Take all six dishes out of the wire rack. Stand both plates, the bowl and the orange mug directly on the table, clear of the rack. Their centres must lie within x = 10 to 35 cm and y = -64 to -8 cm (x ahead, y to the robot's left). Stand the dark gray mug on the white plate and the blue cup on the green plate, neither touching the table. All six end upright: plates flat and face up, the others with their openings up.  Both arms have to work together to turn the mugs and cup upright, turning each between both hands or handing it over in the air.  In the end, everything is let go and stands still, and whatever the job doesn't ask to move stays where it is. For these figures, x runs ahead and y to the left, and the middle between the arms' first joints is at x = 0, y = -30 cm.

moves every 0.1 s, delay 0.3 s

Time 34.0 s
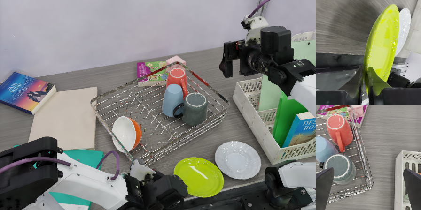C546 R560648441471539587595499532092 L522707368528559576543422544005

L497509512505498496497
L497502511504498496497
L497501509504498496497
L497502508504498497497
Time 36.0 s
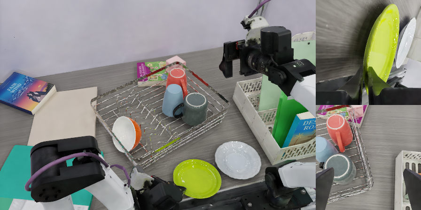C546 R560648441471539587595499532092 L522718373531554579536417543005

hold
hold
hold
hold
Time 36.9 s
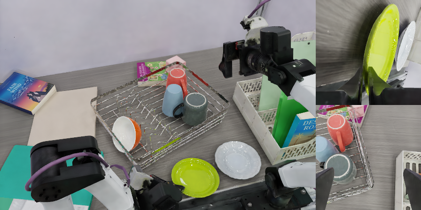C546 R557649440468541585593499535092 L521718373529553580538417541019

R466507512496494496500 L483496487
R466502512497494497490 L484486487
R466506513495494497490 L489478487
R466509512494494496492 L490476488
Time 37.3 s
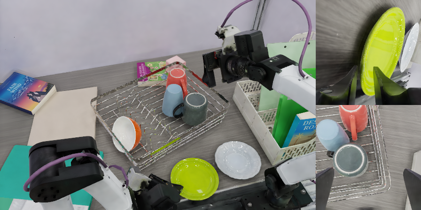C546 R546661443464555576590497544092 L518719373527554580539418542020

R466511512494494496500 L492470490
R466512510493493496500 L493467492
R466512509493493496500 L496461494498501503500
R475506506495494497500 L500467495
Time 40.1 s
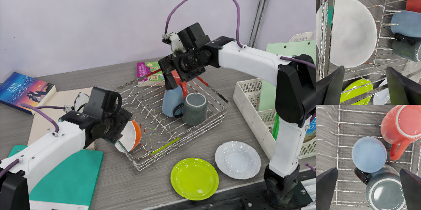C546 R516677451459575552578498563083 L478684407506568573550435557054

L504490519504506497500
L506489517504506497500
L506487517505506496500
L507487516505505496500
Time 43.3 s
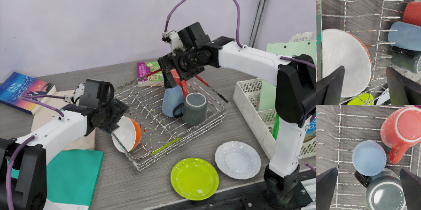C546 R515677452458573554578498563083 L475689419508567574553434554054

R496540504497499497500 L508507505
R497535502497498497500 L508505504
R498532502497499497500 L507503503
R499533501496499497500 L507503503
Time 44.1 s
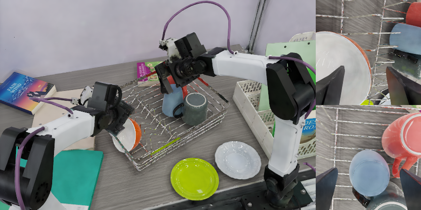C546 R512686456456571556578498563083 L479693421508567574553434554054

R501532498495499496500 L506499503
R502529497495499496500 L505499503
R503527496496499496500 L505498503
R503525495496499497500 L505497502
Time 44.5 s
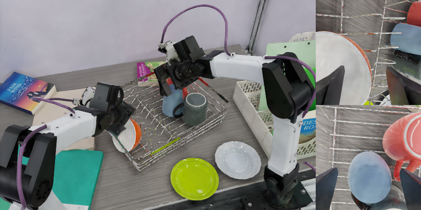C546 R511689456457571555577498563083 L480694422508567574553435554054

R504526495495499496500 L505497502
R504525495495499496500 L505497502
R503522495495499496500 L504497502
R503517495496499497500 L502497502
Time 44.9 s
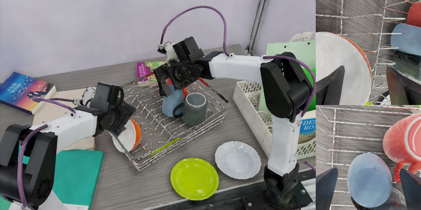C546 R511690457456571555577498563083 L480694422507567574553434554054

R502508497 L500497502
R501501498 L500498502
L500498501
L501498501
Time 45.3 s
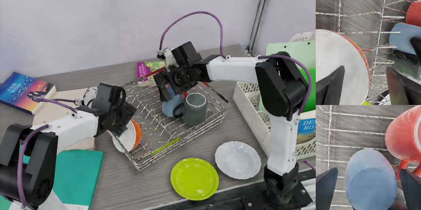C546 R512696455458575552577498564083 L481694422507567574552434554054

L501498501
hold
hold
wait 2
R500498501
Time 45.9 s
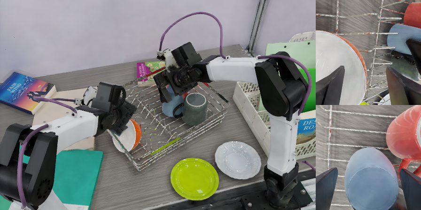C546 R512697455458575552577498564083 L481693423507566575551433554054

R500498501
R500498501
R499498501501500501460 L500501499500500500460
R499498501501500501460 L500501499500500500460
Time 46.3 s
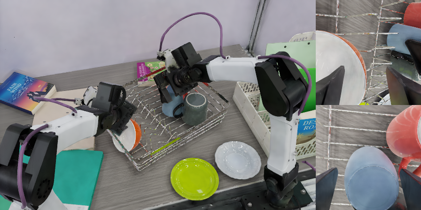C546 R512697455459575551577498564083 L481693423507566575551433554054

R499498501501500501460 L500501499500500500460
R499498501501500501460 L499501499500500500484
R499498501501500501460 L499501499500500500491
R499498501501500501460
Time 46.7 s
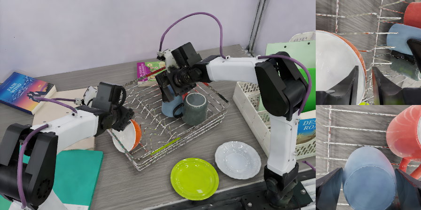C546 R512697455459575551577498564068 L481693423507566575552433554013

R499498501
R499498501
R498485501 L501491501
R497472502 L502482502
R496449503499502505490 L505469504
R495427505498503509490 L507456506
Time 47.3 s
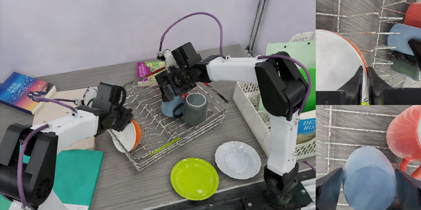C546 R512697455458575551577498564068 L481694422507567574551434555005

R495418502497505514490 L511442509
R499418497494506516490 L514433511503501499497
R504438489492507517490 L515432511503500499497
R506456484490507517490 L511440508
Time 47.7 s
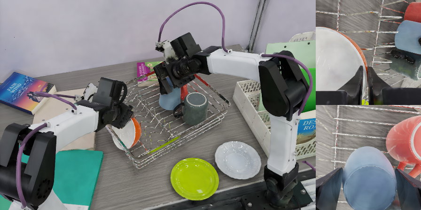C546 R509686457456573552577501564068 L481689423506568573552435556005

R505475482490506514490 L505464502497498501497
R505483479489506517490 L502477492495501504497
R505489477488507520490 L501479485495503506497
R506492475488508524490 L500480471497509510497
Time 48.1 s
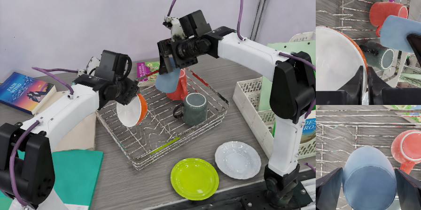C546 R509667457447566553579516559068 L487667428509562578552430549004

R503486478490509527490 L499480461500514513497
R500481480492510529490 L496486451501518516497
R498479482493510530490 L492485444502520518497
R496481489496507524490 L491488456503515514497
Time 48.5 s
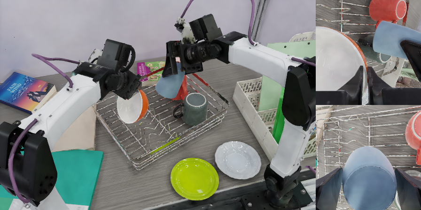C546 R513667450441564549579535551068 L489663425510566575558435550004

R497482489496507524490 L490493456502515515497
R498482489495508525490 L490499456501516517497
R499486490496506521490 L491501463500513515497
R500484489495507523490 L490500459501515516497
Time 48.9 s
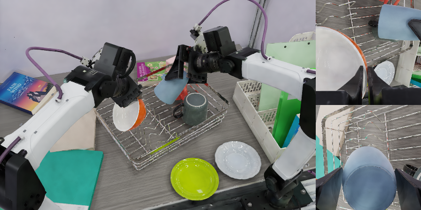C546 R515665443431553550572557540068 L490658411515565574574443535004

R499481489496508525490 L489500457502516516497
R502485484494509528490 L488506452502518519497
R503484482493510530490 L488508449502520520497
R502479482493510531490 L487513453503520521497
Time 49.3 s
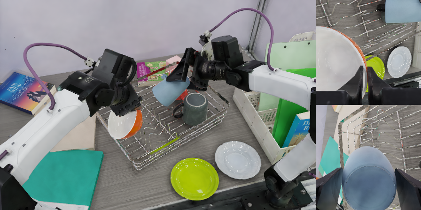C546 R516665438427544552565569532068 L490659401518567572584452524004

R501478484493510532490 L486518457503520522497
R502478484493511532490 L485524461503520523497
R501479483493511531490 L485526464503520523497
R503480483493511531490 L485530467503520523497
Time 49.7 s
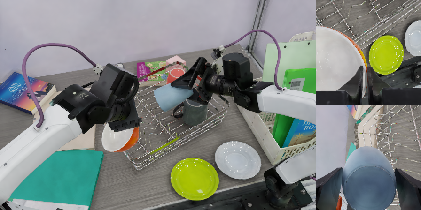C546 R519667432423531556549585519068 L490661386523568570594465503004

R504478484493512532490 L485532470504520522497
R504480493496510525490 L485536473504520522497
R503480500498508517490 L486538476505519521497
R502480507500506511490 L488525487505513516497
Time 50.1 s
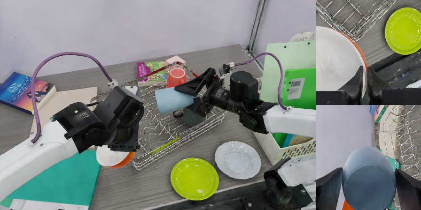C546 R521667423422515561524597507068 L489672373526572565596486477004

R501485506501505507490 L490525490505513515497
R500489505501503505490 L491526492506513514497
R500491504501503504490 L492523493506511512497
R499494502 L491528489505513514497
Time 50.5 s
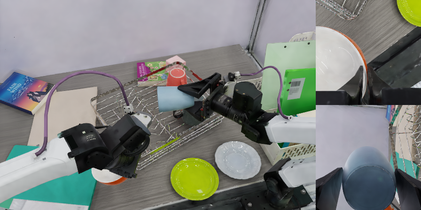C546 R522664422424508565513599504068 L487683365525576560591502460004

R499497502 L492527490506514514497
L493522493506512511497
L491527493506512512497
R499502501 L492528495506510511497
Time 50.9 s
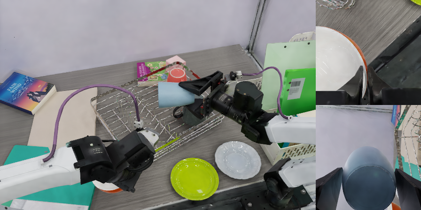C546 R522662423425504566510599505068 L486691361525578558585511448004

L493524497506509509497
L493525499505505508497
L494522504505502505497
L494523505505501505497
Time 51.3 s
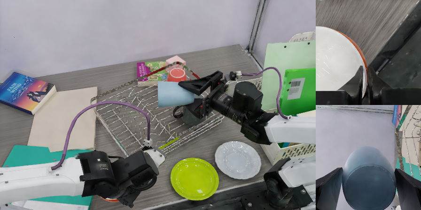C546 R522662423426504567510599504068 L485703355525580555574521436004

L493521505504500505497
L494516505504500504497
L495509505505500503497
L494508505504500503497
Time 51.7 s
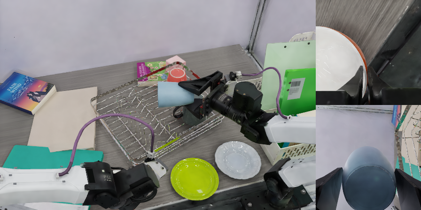C546 R522662423426504567510599504068 L485709355525580555572523434004

L493508505504499504497
L491510505504499504497
L490510505504499505497
L490510504503499505497
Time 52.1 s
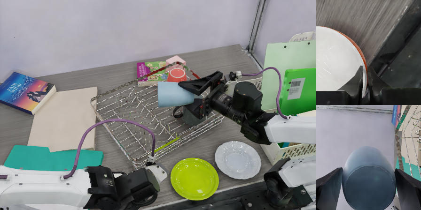C546 R522662423426504567510599504068 L486712355527579555571522433004

L491508505503499505497
L491507504503499505497
L490507503502499505497
L489506502502499505497
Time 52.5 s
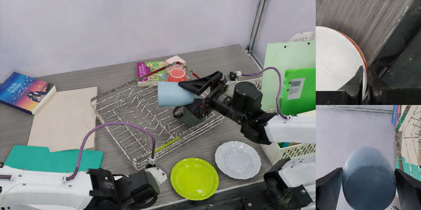C546 R522662423426504567510599504068 L486714356527579556571523434004

L488506501501499505497
L488506501501499505497
L488506500501499505497
L489506500501499505497
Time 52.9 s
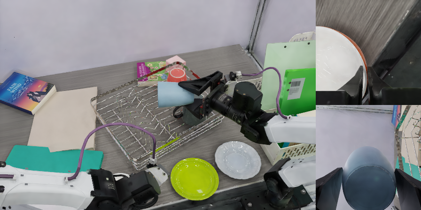C546 R522662423426504567510599504068 L486715356527578557571524434004

L490505499500499505497
L492503499499499504497
L493503498499499503497
L493503498499500503497
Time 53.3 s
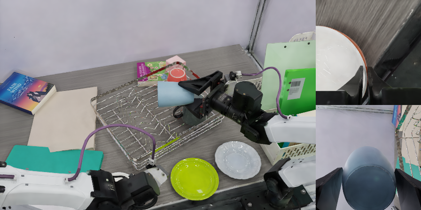C546 R522662423426504567510599505068 L485715357525577558571526435004

L493503498499500503497
L494503498499500503497
L494503498499500503497
L495503498
L496503498
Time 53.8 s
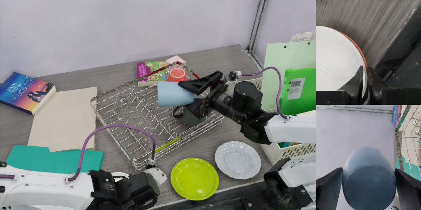C546 R522662423426504567510599504068 L484715357525577559571527435004

L498502498
L498502498
L499502498
L500502498
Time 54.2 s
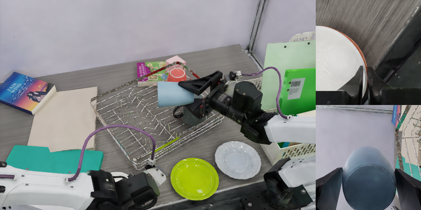C546 R522662423426504567510599504068 L484715357523577559571528435004

L500502498
L500501498
L500502498
L500501498
L500501498
L500501498
L500501498
L500501498
L500501498
L500501498499500500527
L500501498499500500527
L501501499499500499523
L511493504502500494500
L515490506503499492500
L514490506503499492500
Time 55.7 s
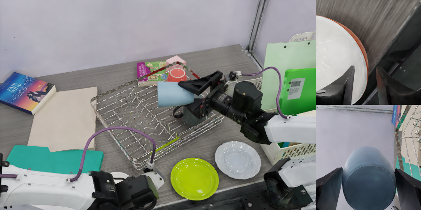C546 R522662423426504567510599504068 L480718355518581556568531434029

L513491506503499493500
L516474503503500494500
L517459500502500496500
L515449502501498494500
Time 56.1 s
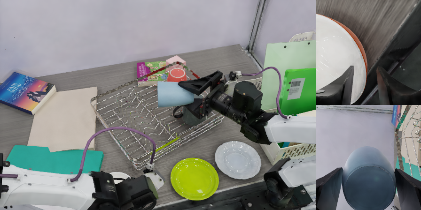C546 R522662423426504567510599504068 L481718355520580556569529434030

L507450505499496493500
L493461514495494490500
L488469520492493487500
L489471525490493483519
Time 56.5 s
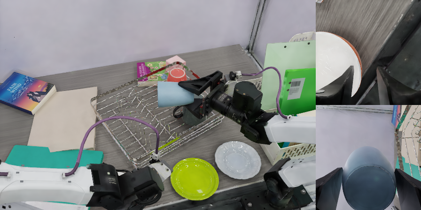C546 R522662423426504567510599504068 L490704356529576558572522434030

L496471523490496480519
L503472522490499478514
L507473522491501476500
L510475523492501474500
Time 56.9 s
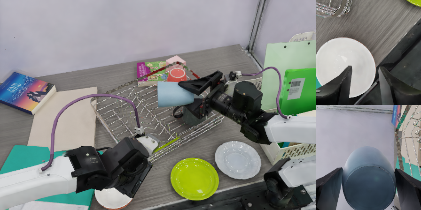C546 R522662423426504567510599504068 L486695364533574558583507445041

L513474524493501472500
L515475526494501471500
L516476527495501471500
L515478528495500470500
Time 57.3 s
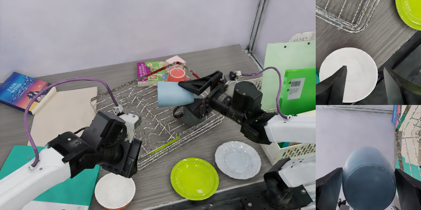C546 R522662423426504567510599504068 L484689372542572555588483455048

L515478529495500470500
L514478530495499469500
L513479531495498469500
L512479530495497469500
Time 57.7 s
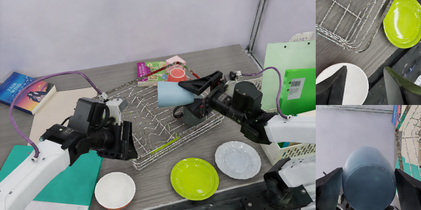C546 R522662423426504567510599504068 L484684381555563554583459463048

L511481530495497469500
L510485529494497469500
L508489529493496469500
L506489528493496469500
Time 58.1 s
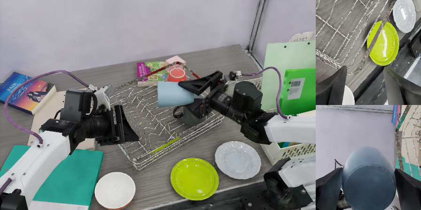C546 R522662423426504567510599504068 L486679391566551556572436473048

L505487529494496469500
L504485529495495469500
L504485530495495470500
L503485529496495471500
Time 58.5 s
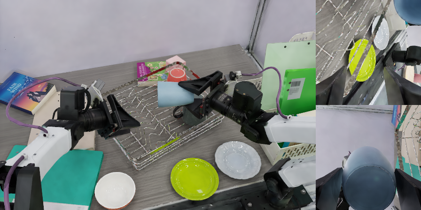C546 R522662423426504567510599504068 L487677401572537559554417485048

L502483529496494471500
L502483528496494472500
L502484525497494474500
L502485519499495480500
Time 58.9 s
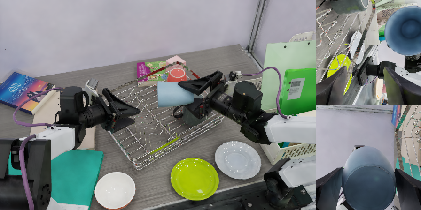C546 R522662423426504567510599504068 L488675411575522563531405496048

L505488512500496486500
L507490507501497490500
L511494505501498493500
L512500504500499495500
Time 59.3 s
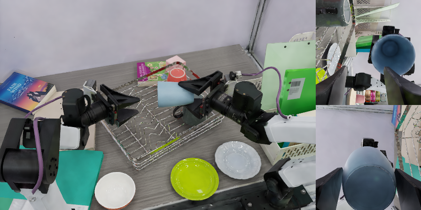C546 R522662423426504567510599504068 L488671420574507567507400504048

L510503504499499496500
L508503504500498497500
L508502505500498497500
L507502504
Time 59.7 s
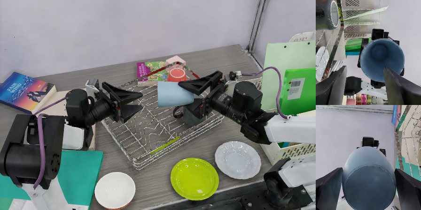C546 R522662423426504567510599504068 L491669420574503568501400504048

L505503503
L502503503
L501502502
L502503502
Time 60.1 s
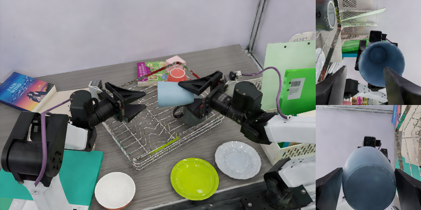C546 R522662423426504567510599504068 L493669421573502569498400505048

L502503501
L502503501
L501502500
hold
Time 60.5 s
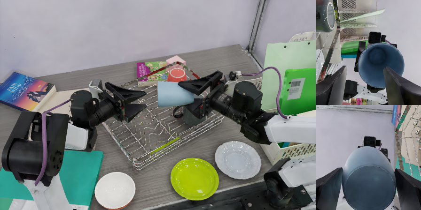C546 R522662423426504567510599504068 L494669422572501569497400505048

hold
hold
hold
hold
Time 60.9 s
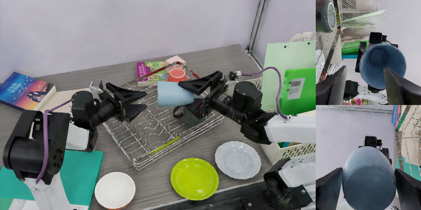C546 R522662423426504567510599504068 L494669422572501569497400504048

L506506501
L512511502500501500500
L520510502
L523505502
L521496502
L513491504503499499500
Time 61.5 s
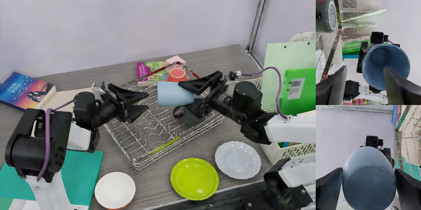C546 R522662423426504567510599504068 L496672422573502568498400505048

L509491506503498499500
L507492507502498499500
L509493505
L511493504
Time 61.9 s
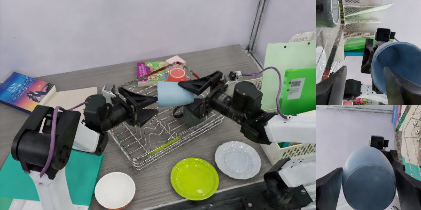C546 R522662423426504567510599504068 L503674421574503567498400506048

L510493505
L509494505
L508494505
L506494505
